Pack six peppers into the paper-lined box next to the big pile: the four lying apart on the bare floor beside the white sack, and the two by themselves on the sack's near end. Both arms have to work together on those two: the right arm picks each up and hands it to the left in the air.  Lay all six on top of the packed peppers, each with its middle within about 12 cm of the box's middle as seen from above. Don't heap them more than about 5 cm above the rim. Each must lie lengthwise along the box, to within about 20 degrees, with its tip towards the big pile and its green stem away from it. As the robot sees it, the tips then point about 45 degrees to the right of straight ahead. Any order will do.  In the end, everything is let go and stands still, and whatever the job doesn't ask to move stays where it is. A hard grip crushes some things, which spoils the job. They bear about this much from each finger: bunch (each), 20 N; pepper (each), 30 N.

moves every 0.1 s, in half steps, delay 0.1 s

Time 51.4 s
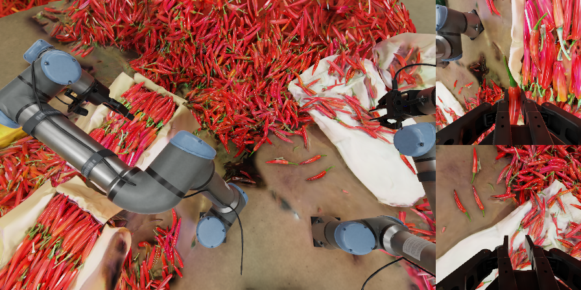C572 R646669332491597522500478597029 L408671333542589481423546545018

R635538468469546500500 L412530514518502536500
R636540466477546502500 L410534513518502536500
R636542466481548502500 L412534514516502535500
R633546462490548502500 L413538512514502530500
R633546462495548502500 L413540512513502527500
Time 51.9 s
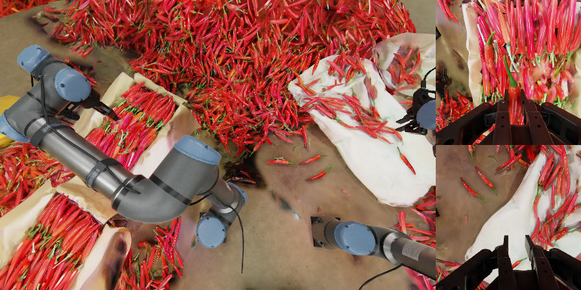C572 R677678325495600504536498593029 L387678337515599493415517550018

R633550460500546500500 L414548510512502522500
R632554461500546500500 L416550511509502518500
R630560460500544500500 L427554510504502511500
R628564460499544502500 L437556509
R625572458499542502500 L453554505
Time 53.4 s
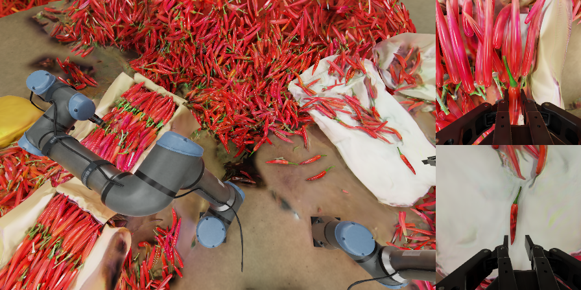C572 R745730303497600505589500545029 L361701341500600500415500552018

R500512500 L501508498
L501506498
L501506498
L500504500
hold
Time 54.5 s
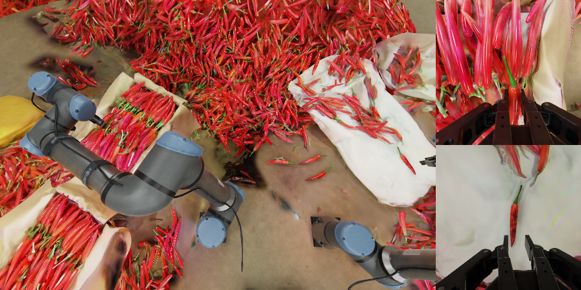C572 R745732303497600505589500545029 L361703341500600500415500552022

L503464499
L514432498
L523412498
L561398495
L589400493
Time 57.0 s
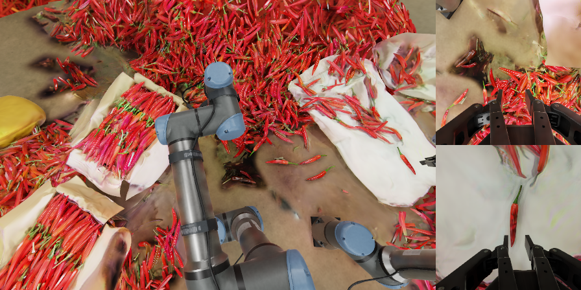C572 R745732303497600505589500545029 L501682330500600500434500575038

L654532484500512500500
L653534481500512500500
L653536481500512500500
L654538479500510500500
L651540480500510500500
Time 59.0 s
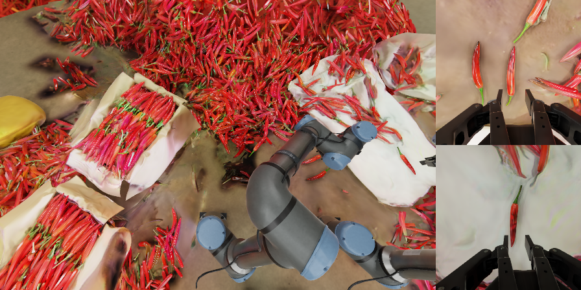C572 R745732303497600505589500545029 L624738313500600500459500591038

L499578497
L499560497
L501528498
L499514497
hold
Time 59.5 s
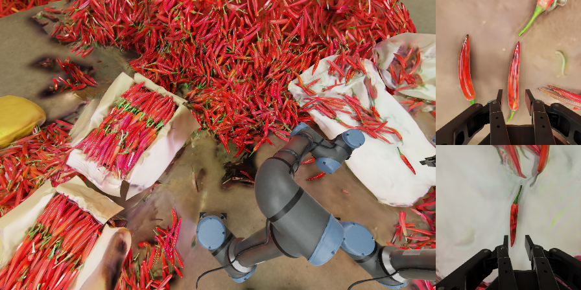C572 R745732303497600505589500545029 L625753313500600500459500591038

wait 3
L502514501
L505528503
L505534503
L502532501
L500522500
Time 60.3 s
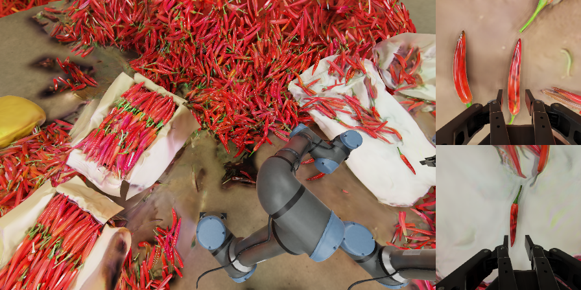C572 R745732303497600505589500545029 L625757313500600500459500591038

L500518500
L500510500500498500480
L500506500500498500480
L498502499500500500481
hold
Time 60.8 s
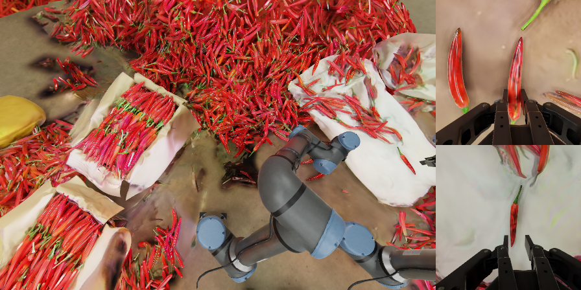C572 R745732303497600505589500545029 L625760313500600500458500591020

hold
hold
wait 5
L500484500
L500470500
L502442501
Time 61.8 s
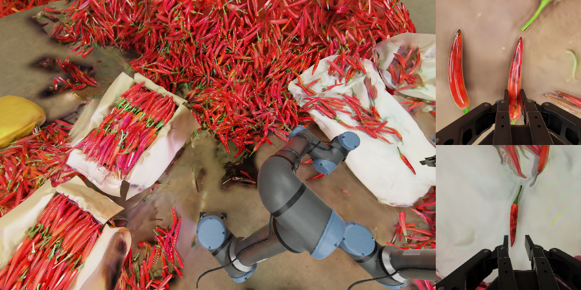C572 R745732303497600505589500545029 L625759313500600500459500591018

L503424504
L503428504
L503444504
L503470504
L503484504
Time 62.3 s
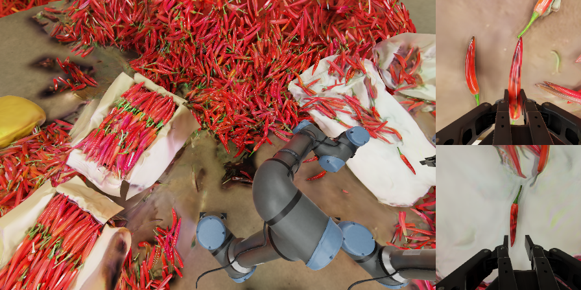C572 R745732303497600505589500545029 L625746313500600500459500591018

L504496502
L504496502
L504496502
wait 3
L497482501
L496464500
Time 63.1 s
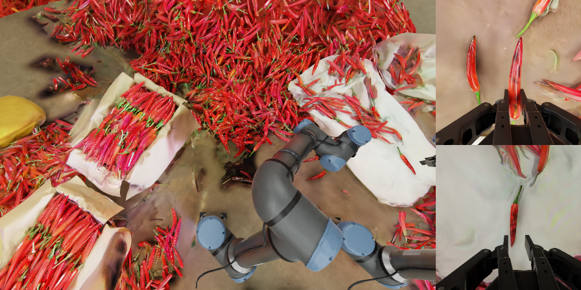C572 R745732303497600505589500545029 L625745313500600500459500591018

L481434502500496500500
L470418505
L439400510500486500500
L418396512500480500500
L391400512500464500500
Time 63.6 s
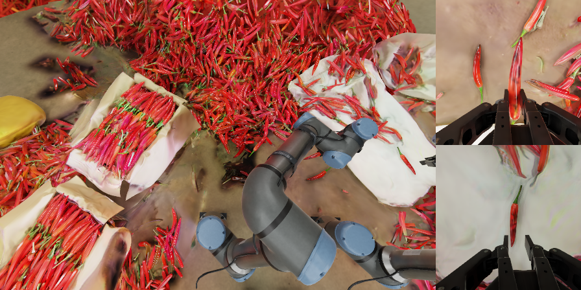C572 R745732303497600505589500545029 L616725314500600501452500588018

L384410513499458502500
L375424513499448502500
L375430513500442500500
L373440512500434500500
L375442513500432500500
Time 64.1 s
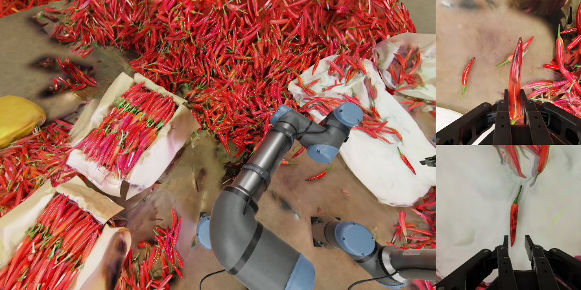C572 R745732303497600505589500545029 L591708317500600501424499565018

L373450512499430502500
L371452511500430500500
L368456509498430499500
L367458511498430499500
L368460509498430499500
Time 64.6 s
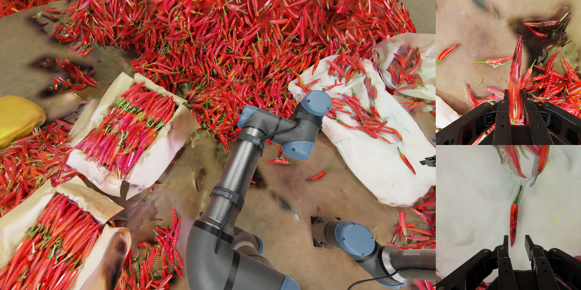C572 R745732303497600505589500545029 L559695320500600500401500510018

L368462509499428502500
L367466506500428500500
L366468508499430502500
L365470506500430500500
L365470506498430499500
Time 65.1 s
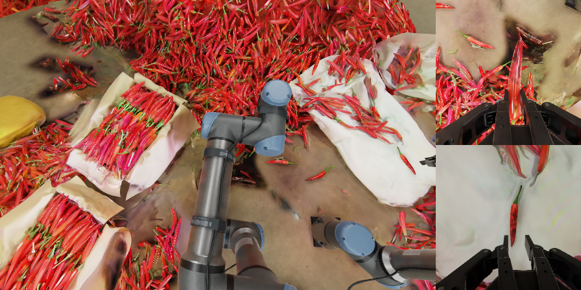C572 R745732303497600505589500545029 L532688322500600500408500460018

L365472506500428500500
L366474504498430499500
L363474505500430500500
L361474504500430500500
L364478503500428500500
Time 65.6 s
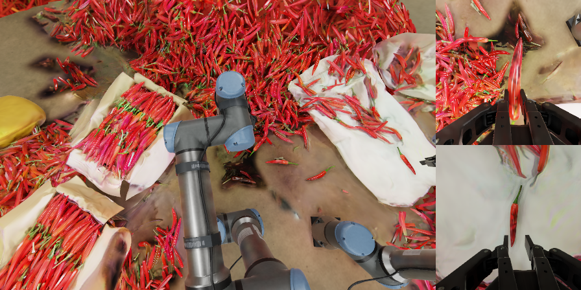C572 R745732303497600505589500545029 L501681323500600500443500418018

L364480503500428500500
L362482502500430500500
L362484502498430499500
L362486502498430499500
L362488502498428499500
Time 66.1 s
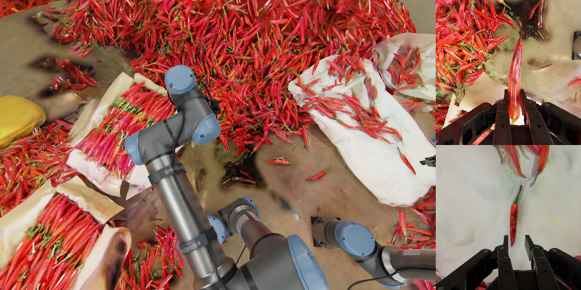C572 R745732303497600505589500545029 L470676323500600500496500400018

L360490501500430500500
L361492499500430500500
L361496499500430500500
L360498501500430500500
L356502501500436500500
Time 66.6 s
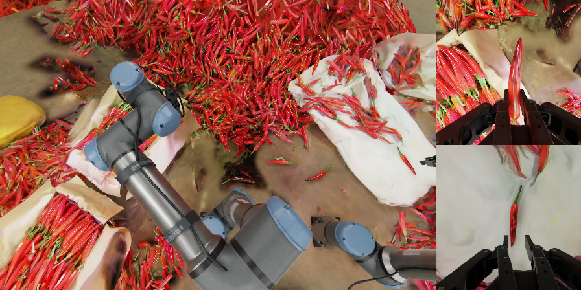C572 R745732303497600505589500545029 L439674324500600500550500413018

L353504502500442500500
L350510500498452499500
L349516502498460499500
L352536501498472499500
L355552503500478500500
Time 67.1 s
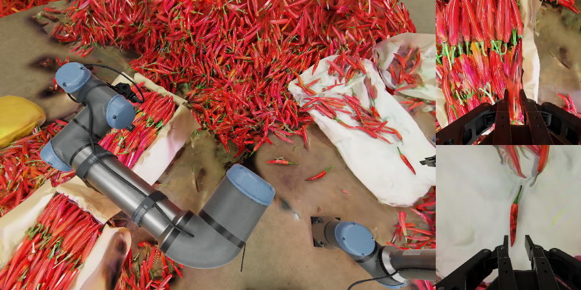C572 R745732303497600505589500545029 L406676324500600499580499440018

L385576502500488500500
L411586502
L453586501
L471576499
L489556499
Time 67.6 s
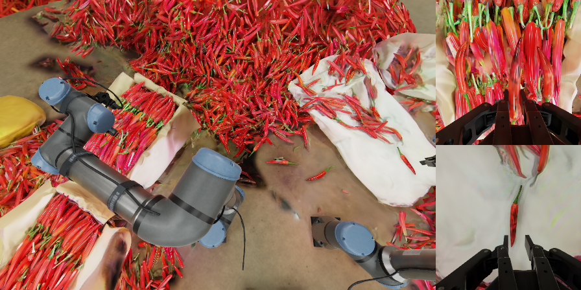C572 R745732303497600505589500545029 L384693325500600500584500446018

L494546499
L498530499
L501526498
L500514500
L500510500
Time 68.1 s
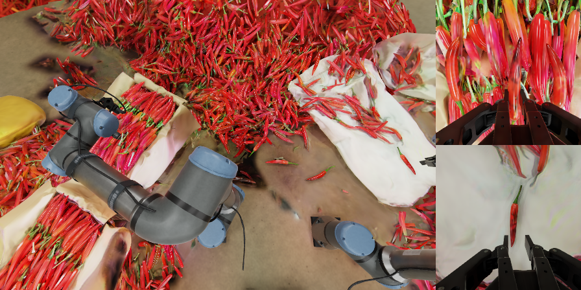C572 R745732303497600505589500545029 L383699325500600500584500446018

L500504500
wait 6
L500500500500500500509
L500500500500500500509
L501482498500500500508
L501466498
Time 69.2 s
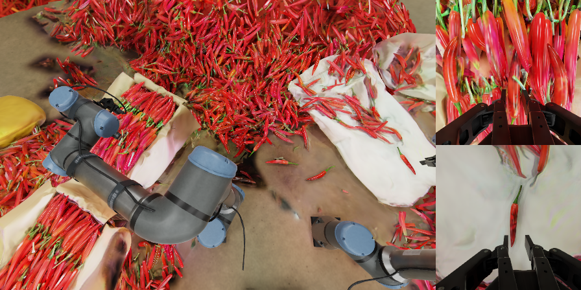C572 R745732303497600505589500545029 L383700325500600499584499446027

L513432497
L523414498
L562400493
L593404489
L631426485500504500513
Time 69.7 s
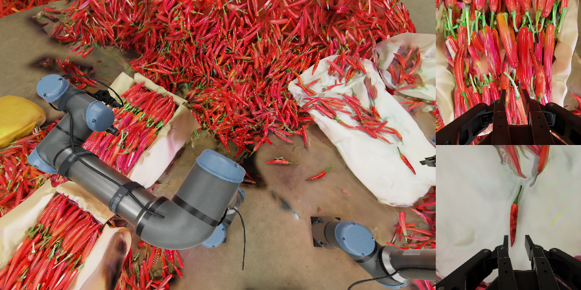C572 R745732303497600505589500545029 L393682323500600499584499446027

L645450484500504500513
L657474483500506500512
L657482483500506500500
L658494484500508500500
L658498484500508500500
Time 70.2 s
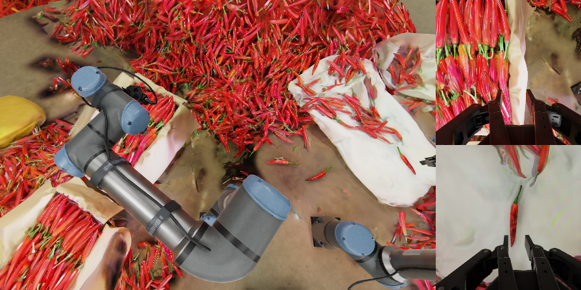C572 R745732303497600505589500545029 L427674320501600499582499442040

L658504484500508500500
L658506484500510500500
L657510483500510500500
L657510483500510500500
L657514483500508500500
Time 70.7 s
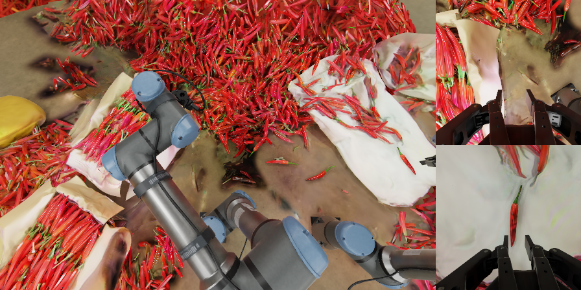C572 R745732303497600505589500545029 L459675317501600499578499437040

L657516483500510500500
L658520481500510500500
L655520482500510500500
L656522480502508501500
L655524482502510501500
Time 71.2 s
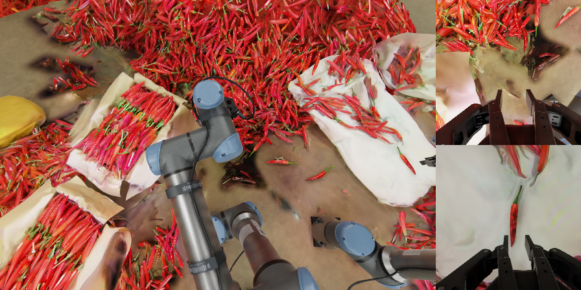C572 R745732303497600505589500545029 L498680313501600499572499431040

L656528480500510500500
L654528479500510500500
L653532477500508500500
L653532477500510500500
L651536476500510500500
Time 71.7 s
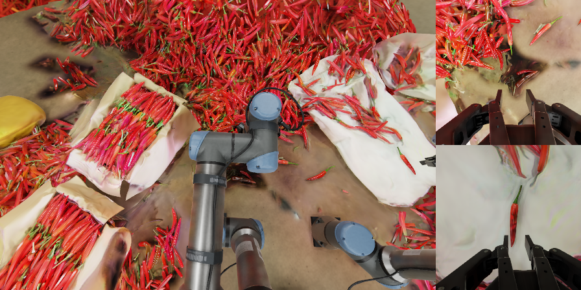C572 R745732303497600505589500545029 L530685308500600500567500426040

L651536476500510500500
L651538476500508500500
L650538478500510500500
L650542475500510500500
L648544474500510500500
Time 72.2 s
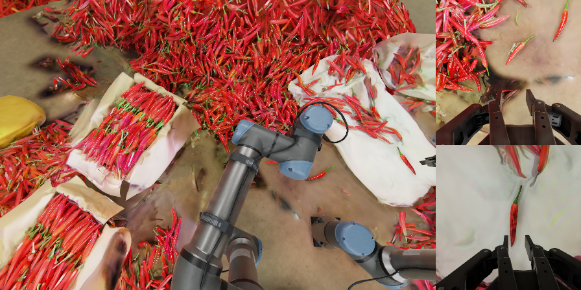C572 R745732303497600505589500545029 L564694303500600499561499421040

L648550474500508500500
L646552473502510501500
L644558472502510501500
L642562471500510500500
L637572473500506500500
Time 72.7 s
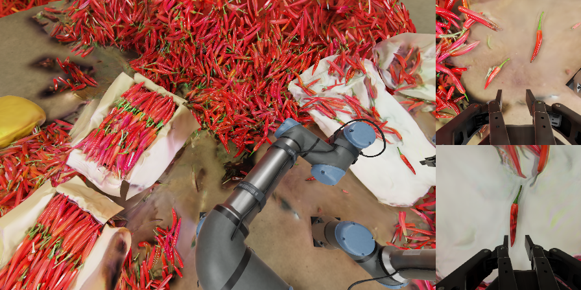C572 R745732303497600505589500545029 L598706297500600500555500416040

L634580474500506500500
L623594475
L613606476500504500500
L581622483
L557632489
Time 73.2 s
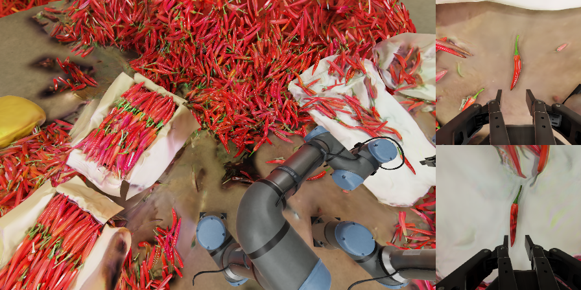C572 R745732303497600505589500545029 L626727291500600499551500414040

L525622495
L512608495
L499576497
L499556497
L498526499
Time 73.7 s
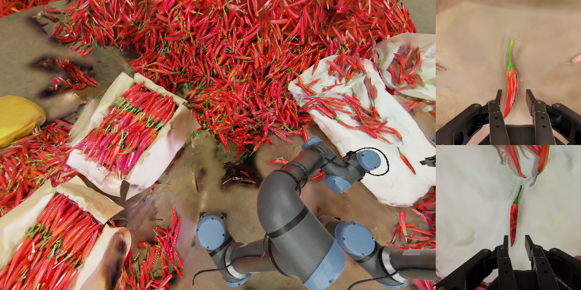C572 R745732303497600505589500545029 L631751290500600499551500414040

L498512499
hold
hold
L496514498500504500500
L495528497
L495534497
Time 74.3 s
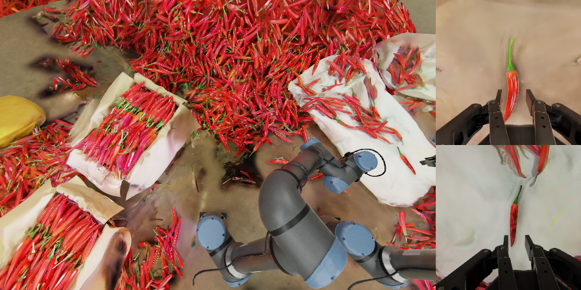C572 R745732303497600505589500545029 L631755290500600499550500413040

L498530499
L500522500
L500518500
L498510499500500500480
L498504499500500500480
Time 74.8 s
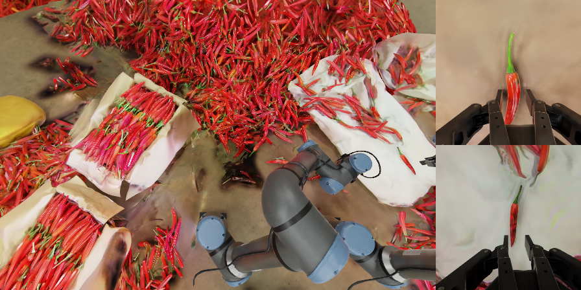C572 R745732303497600505589500545029 L630760290500600499550500413039

L500500500500500500481
hold
hold
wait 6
L500486500
L500470500
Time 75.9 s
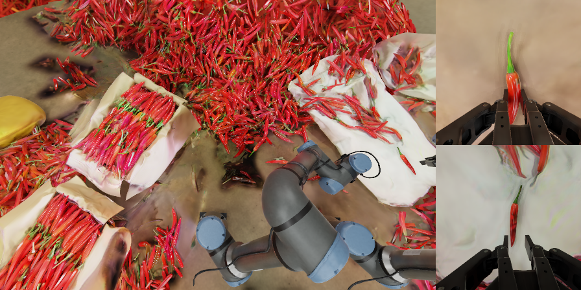C572 R745732303497600505589500545029 L630760290500600499550500413020

L500442500
L500426500
L500430500
L500446500
L500472500
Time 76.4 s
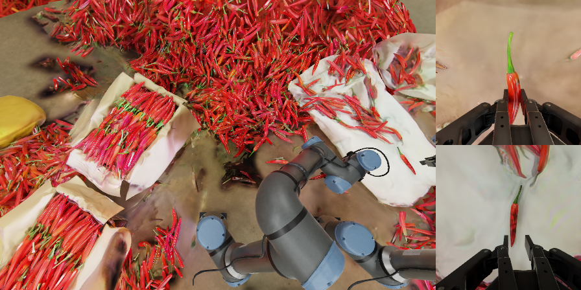C572 R745732303497600505589500545029 L630748289500600499550500413020

L502486501
hold
hold
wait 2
L497482501
L495464502
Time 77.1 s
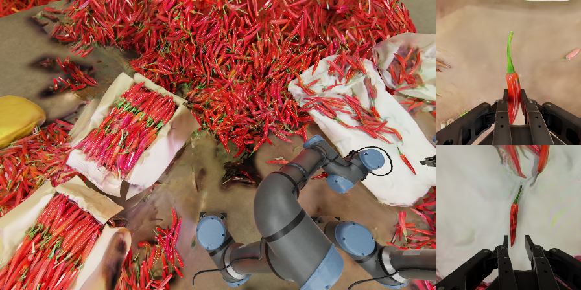C572 R745732303497600505589500545029 L630745290500600499550500413020

L482434504501502498500
L469416509501504498500
L438400516500510500500
L417396518500514500500
L392400524500522500500
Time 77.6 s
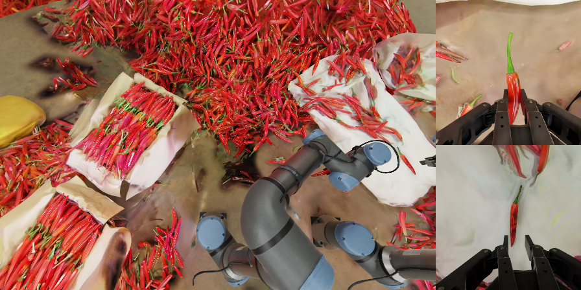C572 R745732303497600505589500545029 L623728291500600499546500411020

L382408525500526500500
L372422527500536500500
L371428529500540500500
L367438527500546500500
L367440527500548500500
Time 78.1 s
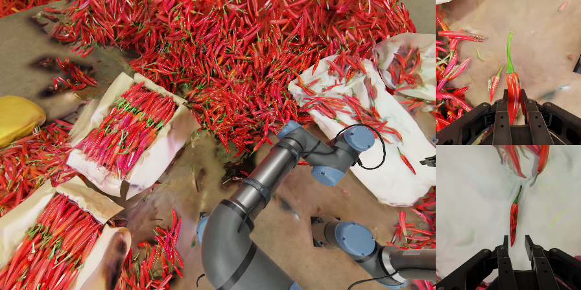C572 R745732303497600505589500545029 L595709298500600500522500402020

L366446526500550500500
L365448528500550500500
L363454527500550500500
L361456526500552500500
L362460524500552500500
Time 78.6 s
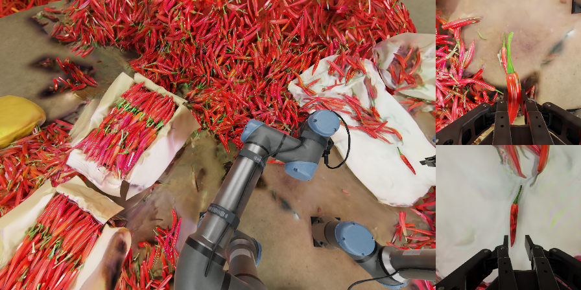C572 R745732303497600505589500545029 L564697304500600500483500401020

L362460524500550500500
L360464523500550500500
L358466524500550500500
L359468523500552500500
L359470523500550500500
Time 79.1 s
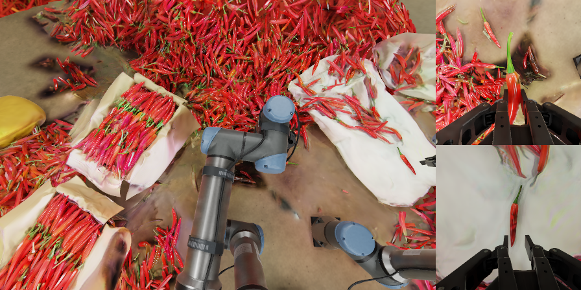C572 R745732303497600505589500545029 L532688310500600500445500416020

L359470521500550500500
L357470522500550500500
L357472522500552500500
L357474522500552500500
L355478521500550500500
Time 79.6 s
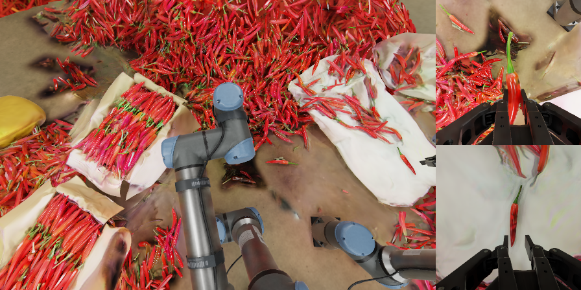C572 R745732303497600505589500545029 L499681315500600500417500445020

L355478521500550500500
L353482520500550500500
L356482519500550500500
L354486518500550500500
L354486518500552500500
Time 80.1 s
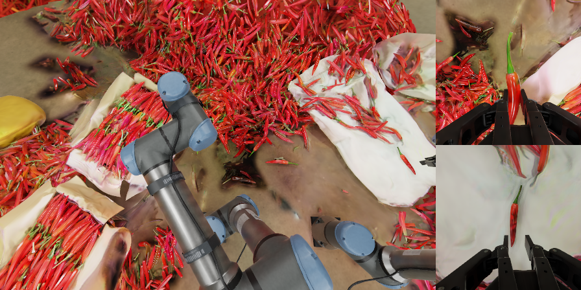C572 R745732303497600505589500545029 L466676319500600500402500482020

L354490518500552500500
L353490520500550500500
L351494519500548500500
L350496518500548500500
L351502516500544500500
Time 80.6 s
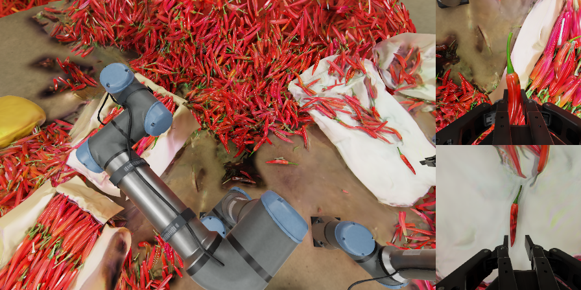C572 R745732303497600505589500545029 L433674324500600500402500522020

L350504518500540500500
L349512520500532500500
L346516521499528502500
L351536519499520502500
L354550518500514500500
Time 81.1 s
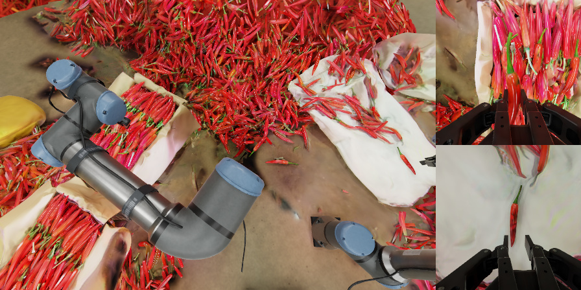C572 R745732303497600505589500545029 L399676328500600500412500548020

L385574515500506500500
L412584514
L453584508
L471574503
L490556502
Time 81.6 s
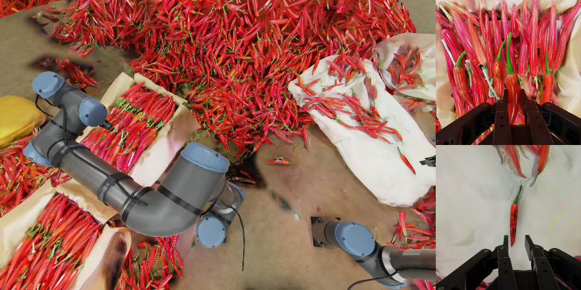C572 R745732303497600505589500545029 L377692331499600500414499552020

L494544499
L498528499
L498522499
L500514500
L501508498
